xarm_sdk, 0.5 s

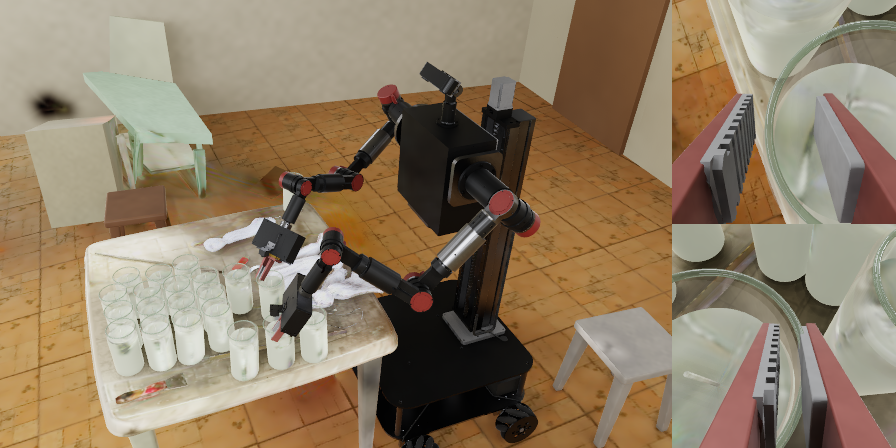R 610 49 145, 60 37 -71, 52 -85 0, 8. L 631 294 144, 47 -16 -87, -32 -95 0, 25. Camera 875 1408 1265, -29 -77 -56, -94 35 0
right.set_servo_cartesian([610.1, 49.3, 145.1, -180.0, -44.7, 31.4])
right.set_gripper_position(91)
left.set_servo_cartesian([630.7, 293.8, 143.5, -179.9, -29.8, -18.5])
left.set_gripper_position(307)

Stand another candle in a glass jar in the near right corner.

right.set_servo_cartesian([602.9, 40.9, 174.9, -180.1, -44.7, 31.5])
right.set_gripper_position(0)
left.set_servo_cartesian([628.6, 296.3, 163.1, -179.9, -29.8, -18.5])
left.set_gripper_position(387)
